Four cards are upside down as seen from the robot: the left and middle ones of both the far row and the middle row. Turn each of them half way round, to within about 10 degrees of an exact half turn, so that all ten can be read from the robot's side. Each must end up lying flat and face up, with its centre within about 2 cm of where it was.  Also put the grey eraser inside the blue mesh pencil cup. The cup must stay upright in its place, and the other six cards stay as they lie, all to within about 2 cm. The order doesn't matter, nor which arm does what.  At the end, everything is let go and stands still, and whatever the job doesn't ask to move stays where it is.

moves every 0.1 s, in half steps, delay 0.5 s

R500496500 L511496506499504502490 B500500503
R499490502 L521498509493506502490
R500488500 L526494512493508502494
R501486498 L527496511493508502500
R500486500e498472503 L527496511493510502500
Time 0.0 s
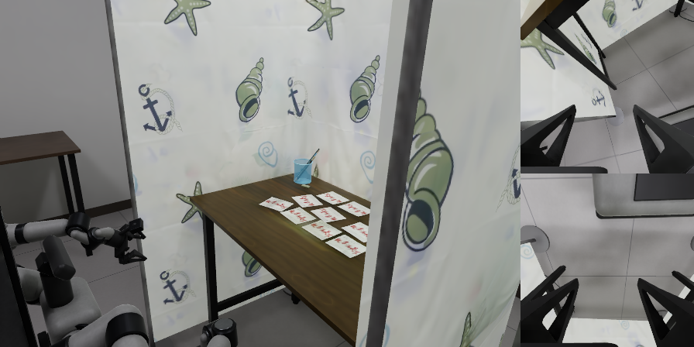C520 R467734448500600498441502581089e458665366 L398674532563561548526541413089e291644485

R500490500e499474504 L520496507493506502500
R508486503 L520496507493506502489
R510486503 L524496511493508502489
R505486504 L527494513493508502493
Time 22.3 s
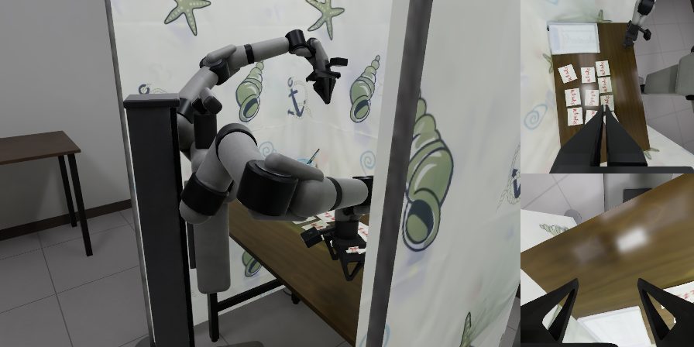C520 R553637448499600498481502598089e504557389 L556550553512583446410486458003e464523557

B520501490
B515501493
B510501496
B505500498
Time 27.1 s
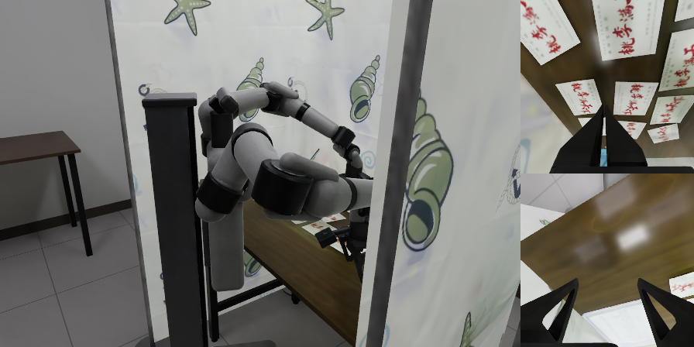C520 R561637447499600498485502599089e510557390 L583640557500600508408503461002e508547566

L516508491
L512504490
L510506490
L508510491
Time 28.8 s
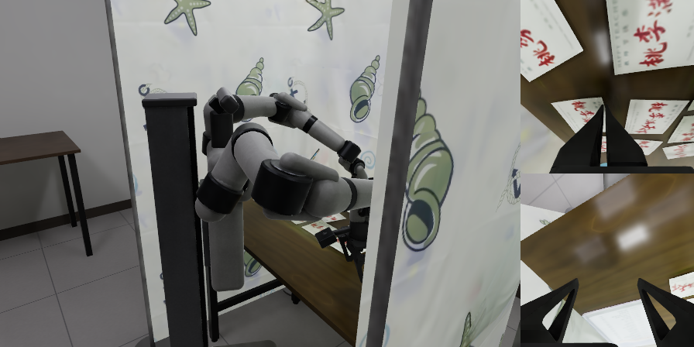C520 R561637447499600498485502599089e510557390 L588651557500600509407503463002e515555565

hold
hold
L503504494
L505508493
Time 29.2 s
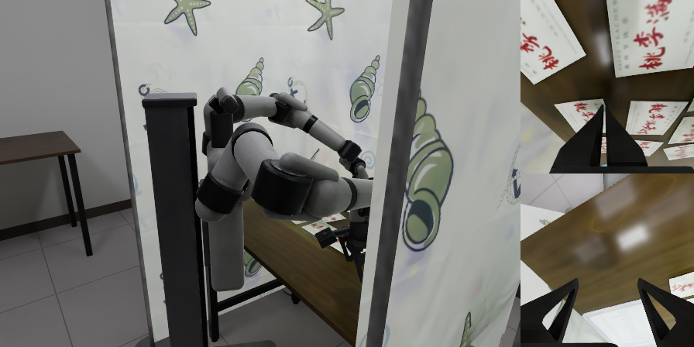C520 R561637447499600498485502599089e510557390 L588651556500600508407503464002e515555565

L508512489
L507510493
L504508499
L502508500
L501508504
L502508502
L502506502
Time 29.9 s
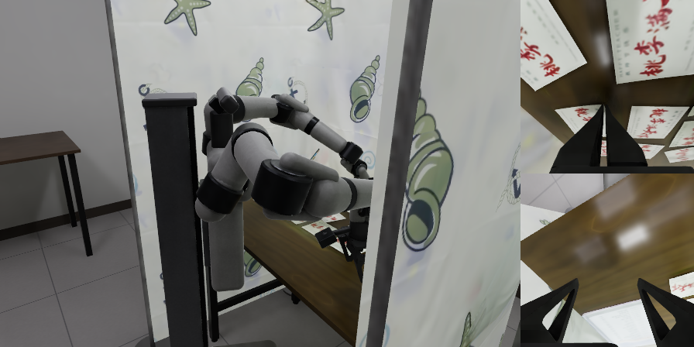C520 R561637447499600498485502599089e510557390 L590652555500600508407503464002e516556564

L500506502
L500504502
L498504502
L498504502
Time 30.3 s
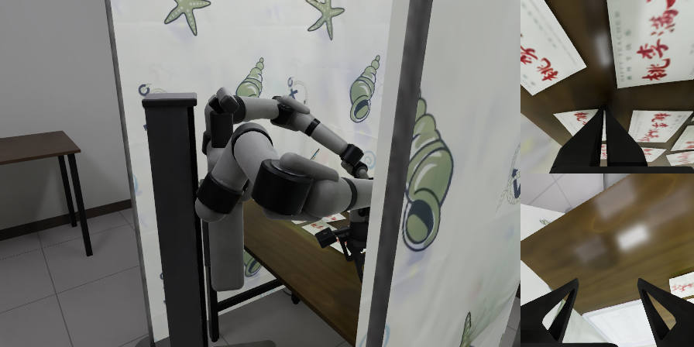C520 R561637447499600498485502599089e510557390 L590654554500600508407503464002e517557564

L498504502
L498504500
L498504500
L498504500
L498504500
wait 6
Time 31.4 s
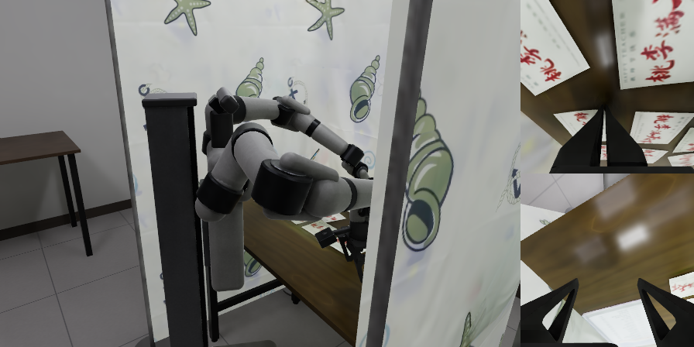C520 R561637447499600498485502599089e510557390 L591654555501600508407504464002e517557564

L494502499500510500500
L490502498500518500500
L482502501500530500500
L473502501500538502500
L470500507499540504500
L470500511499540504500
L469500515501538504500
L468500519501538504500
L470500521501540504500
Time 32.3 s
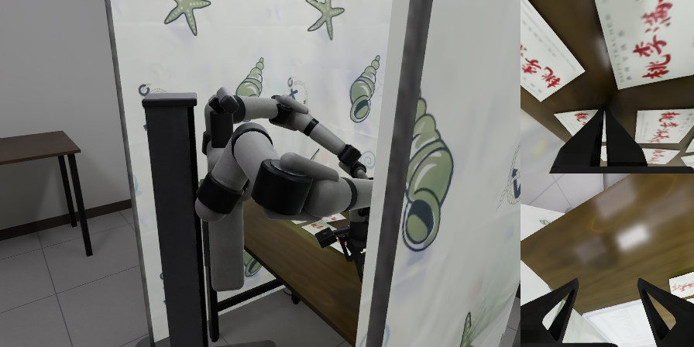C520 R561637447499600498485502599089e510557390 L591654554505600508402507479002e516556565

L472502523501540504500
L473500526503538505500
L475502526503538505500
L478502533502538502500
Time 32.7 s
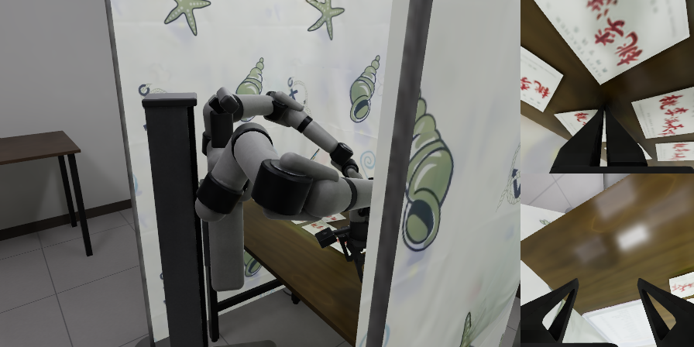C520 R561637447499600498485502599089e510557390 L588654555508599506401508508002e511554568

L479502537502538502500
L479502539504536503500
L482502535504538503500
L484502534502538502500
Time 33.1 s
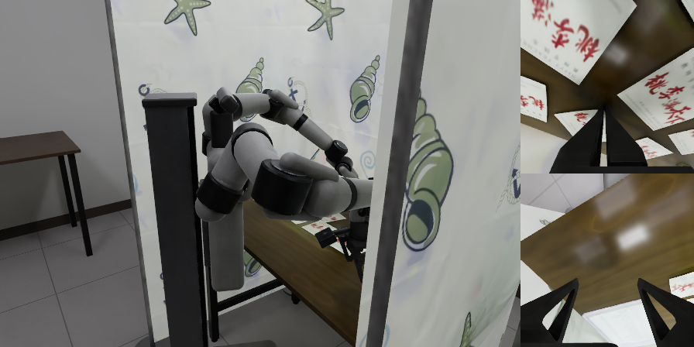C520 R561637447499600498485502599089e510557390 L585654557509600504407507537002e508553570

L486502536502538502500
L488502534502538502500
L488502532502538502500
L493502531502538502500
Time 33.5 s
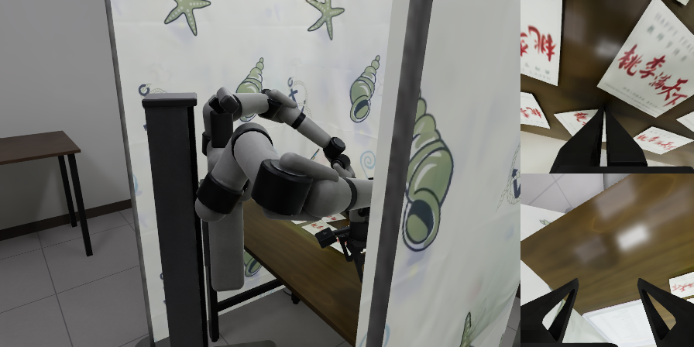C520 R561637447499600498485502599089e510557390 L582654561510600502422506562002e507553571

L495502530502540500500
L496502526504532501500
L496502524504526503500
L495496515502514502500
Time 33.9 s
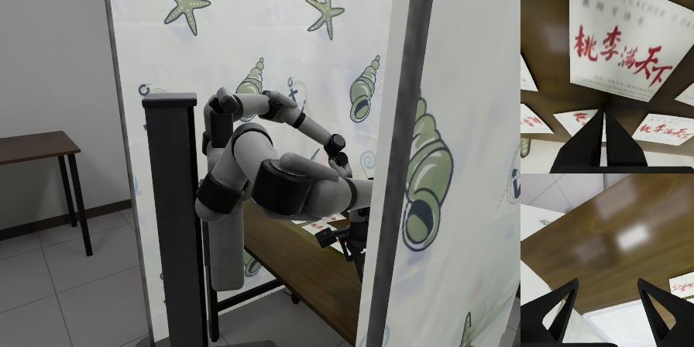C520 R561637447499600498485502599089e510557390 L580654568510600499442506581002e507554571

L494492509
L495482503
L498474502
L502472500504488501500
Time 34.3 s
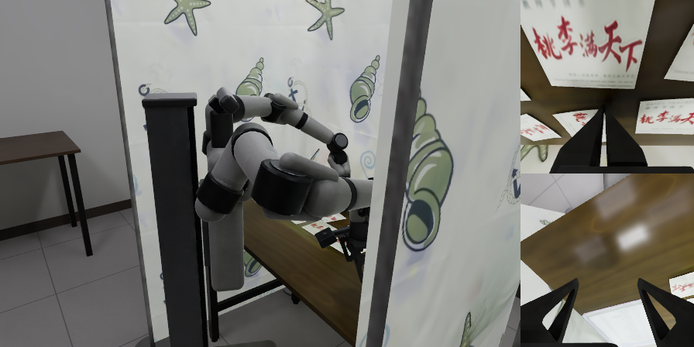C520 R561637447499600498485502599089e510557390 L581654572510599497464507593002e510556570

L507470495502476498500
L512470490502468498500
L512470492502462498500
L512470490502460498500
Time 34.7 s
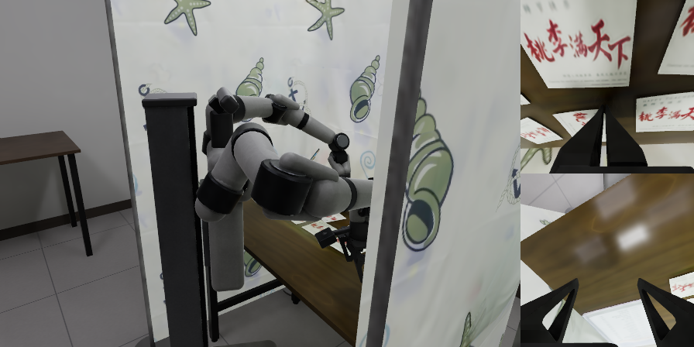C520 R561637447499600498485502599089e510557390 L580654572509600496468506595002e510556570

L512470488502462498500
L512476490502462498500
L510482488502460500500
L508486489502460500500
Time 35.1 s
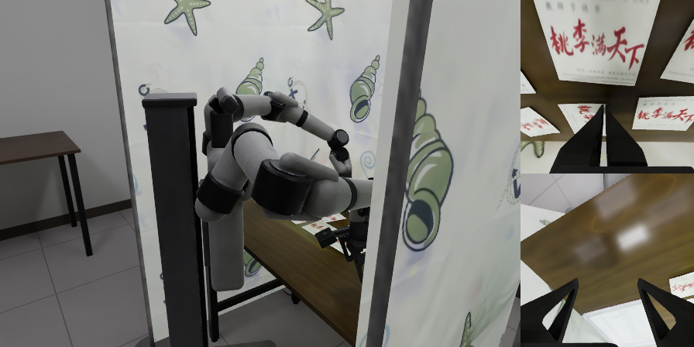C520 R561637447499600498485502599089e510557390 L581651570508600498453506588002e509554570

L508488487500460500500
L509488485500460500500
L506490487502460500500
L507490485502462500500
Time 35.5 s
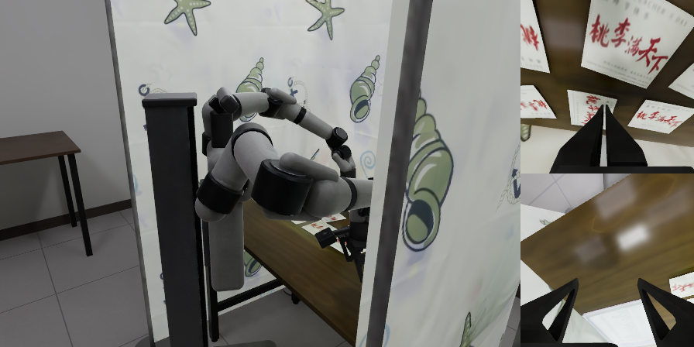C520 R561637447499600498485502599089e510557390 L584648567509600501431506572002e507551570

L507488485500462500500
L508488479500462502500
L510488479500462502500
L510490477500462500500
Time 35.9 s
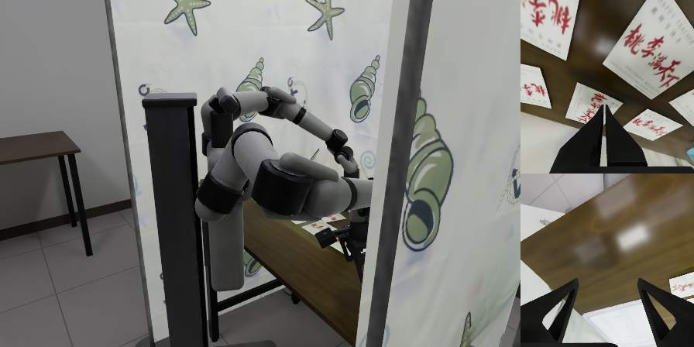C520 R561637447499600498485502599089e510557390 L586647565509600503413506549002e506550569

L512488476500462500500
L511490473500462500500
L511492473498462500500
L510496475498462500500
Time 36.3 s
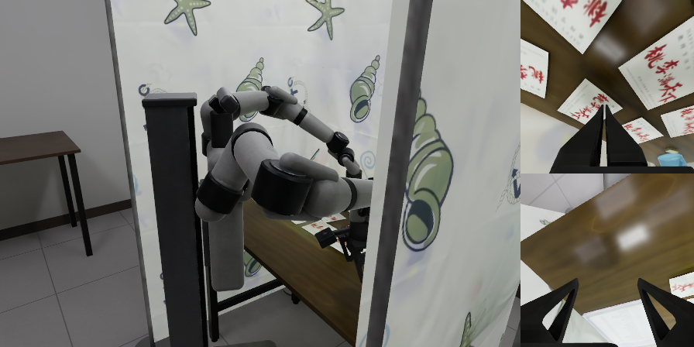C520 R561637447499600498485502599089e510557390 L587648564506600506403505523002e508550568

L508498475498462502500
L510498479498468500500
L511494486500474500500
L505500493500486500500
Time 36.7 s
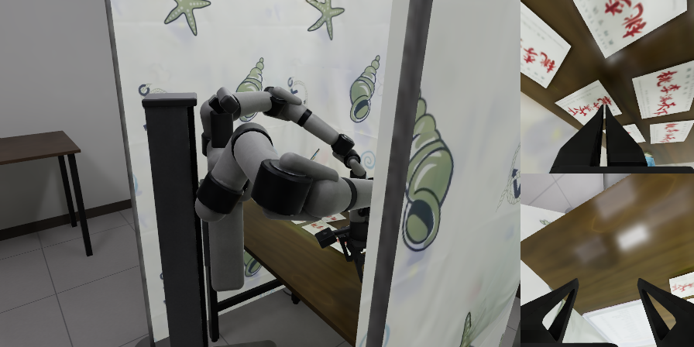C520 R561637447499600498485502599089e510557390 L589647561505599509400505495002e511550566

L503504494
L500508498
hold
L502500498
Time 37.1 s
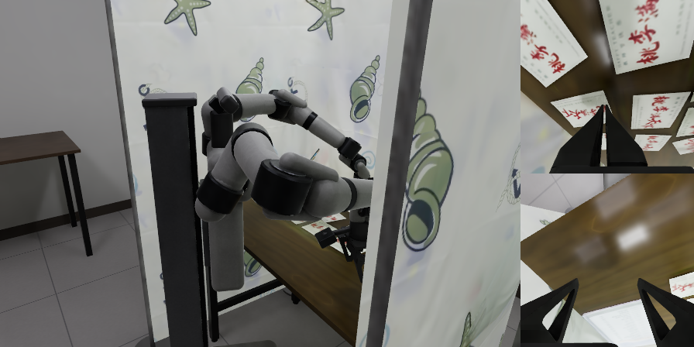C520 R561637447499600498485502599089e510557390 L590648556502600509404504472002e515552563

L504500499
L504498499
L502494498
L504488499
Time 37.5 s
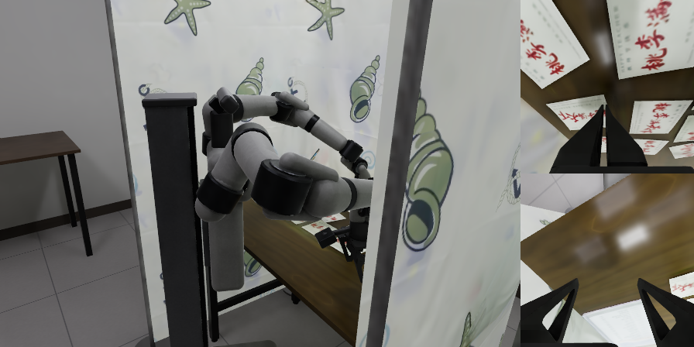C520 R561637447499600498485502599089e510557390 L590651556501600509405504468002e516554562

L504488499
L504488499
L504488499
L502492498
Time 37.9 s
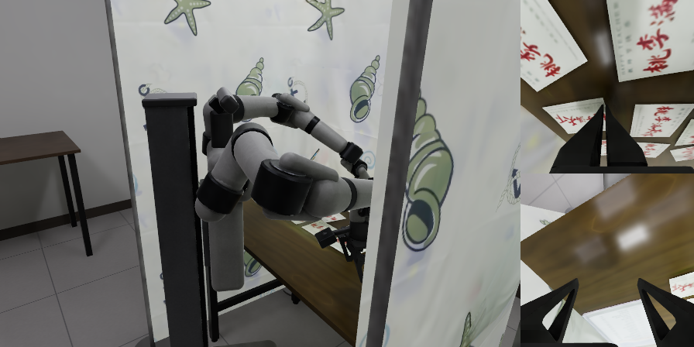C520 R561637447499600498485502599089e510557390 L590652556501600509405504468002e517555562

L502492498
L502494498
L500496498
L500498500
hold
L506504489
L514512476
L510514477
